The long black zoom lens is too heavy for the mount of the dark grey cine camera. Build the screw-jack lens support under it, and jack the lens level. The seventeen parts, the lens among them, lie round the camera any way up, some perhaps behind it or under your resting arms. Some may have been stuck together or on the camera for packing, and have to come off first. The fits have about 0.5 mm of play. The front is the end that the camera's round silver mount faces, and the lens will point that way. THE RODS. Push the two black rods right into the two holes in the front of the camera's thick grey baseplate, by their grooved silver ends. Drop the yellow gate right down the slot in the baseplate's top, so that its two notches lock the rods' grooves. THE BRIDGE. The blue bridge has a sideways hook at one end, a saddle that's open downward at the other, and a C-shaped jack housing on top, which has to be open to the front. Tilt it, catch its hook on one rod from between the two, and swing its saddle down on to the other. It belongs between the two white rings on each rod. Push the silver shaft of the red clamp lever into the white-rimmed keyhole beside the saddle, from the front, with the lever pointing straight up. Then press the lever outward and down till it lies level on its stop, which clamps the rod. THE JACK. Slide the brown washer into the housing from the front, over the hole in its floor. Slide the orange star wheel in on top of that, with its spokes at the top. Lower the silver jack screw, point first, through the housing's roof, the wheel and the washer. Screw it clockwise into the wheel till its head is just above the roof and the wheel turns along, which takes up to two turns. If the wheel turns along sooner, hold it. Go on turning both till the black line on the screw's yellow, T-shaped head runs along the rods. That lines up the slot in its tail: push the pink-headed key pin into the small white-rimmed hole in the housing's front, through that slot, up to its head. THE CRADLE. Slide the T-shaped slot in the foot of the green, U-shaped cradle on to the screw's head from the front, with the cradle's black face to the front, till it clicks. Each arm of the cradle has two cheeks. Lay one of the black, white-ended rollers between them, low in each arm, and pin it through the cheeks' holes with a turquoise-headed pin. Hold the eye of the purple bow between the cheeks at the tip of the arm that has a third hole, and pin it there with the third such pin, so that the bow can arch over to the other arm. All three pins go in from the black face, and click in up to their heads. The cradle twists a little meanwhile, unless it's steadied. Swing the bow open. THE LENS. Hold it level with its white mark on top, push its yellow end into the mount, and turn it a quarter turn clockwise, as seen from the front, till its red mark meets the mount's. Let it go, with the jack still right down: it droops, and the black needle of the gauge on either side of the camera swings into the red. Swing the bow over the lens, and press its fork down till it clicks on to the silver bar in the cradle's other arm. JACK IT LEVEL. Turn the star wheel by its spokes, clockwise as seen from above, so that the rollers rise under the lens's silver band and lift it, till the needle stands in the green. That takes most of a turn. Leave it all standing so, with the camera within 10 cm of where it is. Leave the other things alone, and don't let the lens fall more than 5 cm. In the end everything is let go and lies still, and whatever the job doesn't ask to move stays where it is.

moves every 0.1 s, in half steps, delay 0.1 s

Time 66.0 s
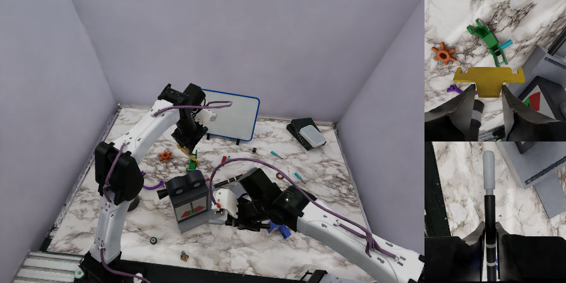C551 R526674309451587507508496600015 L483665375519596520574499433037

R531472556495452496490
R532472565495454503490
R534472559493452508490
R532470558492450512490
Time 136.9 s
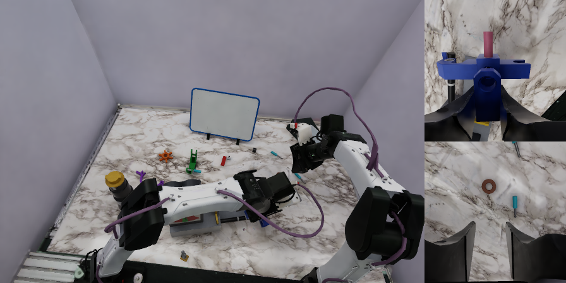C551 R584673361474587542586501551044 L540680322539589525527515405028

L469454553533518489490
L484448552533516483490
L495448549531514480490
L488456544529512482490
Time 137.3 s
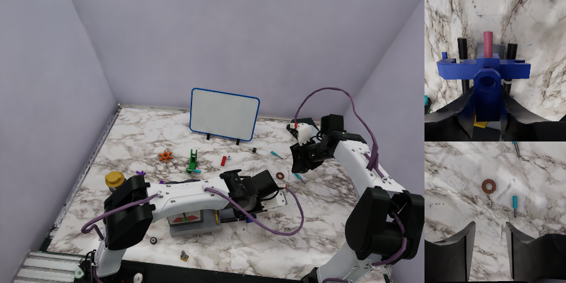C551 R584673361474587542586501551044 L532682326539588528518522404028

L488458544526510485490
L491460543524508484490
L492464539523506486490
L491466537521504488490
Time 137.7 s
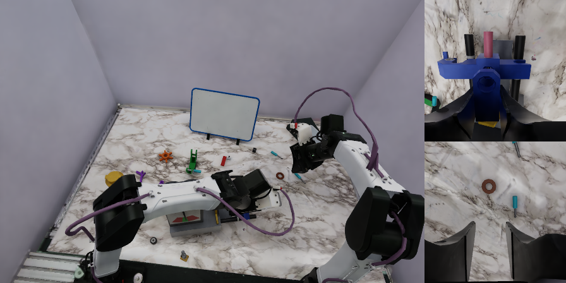C551 R584673361474587542586501551044 L530681328542586530513527405028

L489470536520504490490
L484472537519502491490
L482476536519502493490
L485476535518500495490
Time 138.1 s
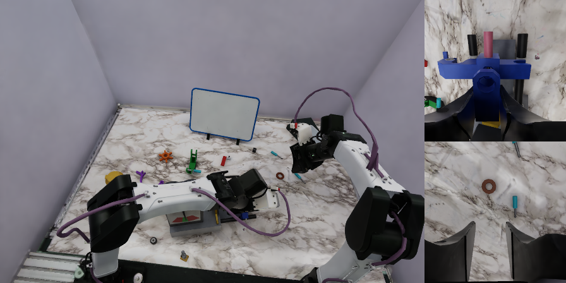C551 R584673361474587542586501551044 L529681329545584531510529405028

L485476533516498495490
L488476532516496497490
L488476532514496496490
L488476532514496496490
